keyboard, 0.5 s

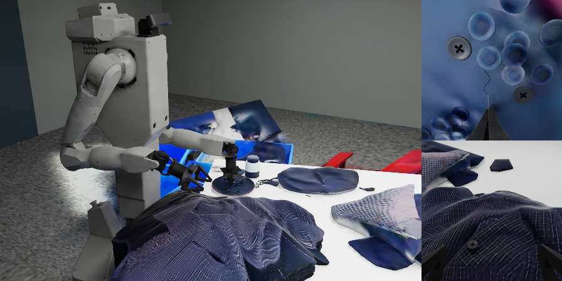R -22 705 1431, 89 33 -33, -35 -1 -94, 89. L 108 973 1971, 0 100 0, -96 0 -30, 0. Camera 994, 0 34 94, 100 0 0

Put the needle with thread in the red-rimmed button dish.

L> w1 z16
